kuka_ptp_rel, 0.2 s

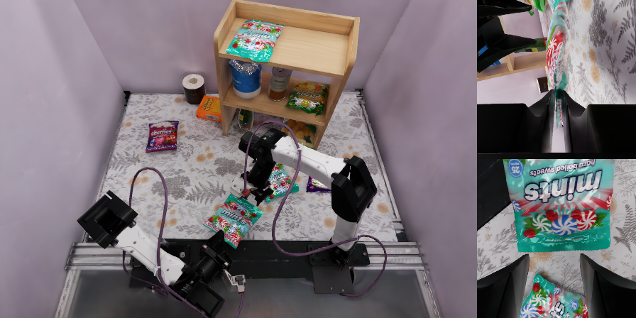R joints 47 104 86 -75 -41 -95, 161 -6 125, -51 40 -76, 62 78 0, 57. L joints -127 77 31 -38 -72 6, 40 87 112, 75 -59 -31, -24 20 -95, 7. Camera -177 21 951, 51 1 -86, 0 -100 -2

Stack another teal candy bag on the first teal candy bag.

R: PTP_REL {A1 -1.16, A2 -1.45, A3 -2.10, A4 2.19, A5 -1.19, A6 4.56}
R: GRIP(56.5)
L: PTP_REL {A1 0.66, A2 -4.70, A3 0.24, A4 -3.59, A5 1.13, A6 1.62}
L: GRIP(0.0)
